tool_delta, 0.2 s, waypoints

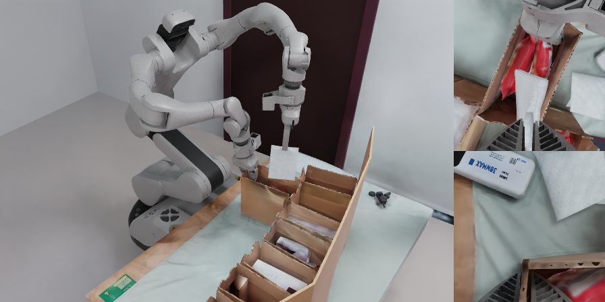R 102 1016 1256, 19 96 18, 81 -6 -58, 7. L 213 784 1175, -1 100 -2, 17 2 99, 8. Base. Camera 1144, 0 57 82, 100 0 0

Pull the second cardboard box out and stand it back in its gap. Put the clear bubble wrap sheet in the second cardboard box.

R501501499500500500493 L498482515499499483496 B500500500
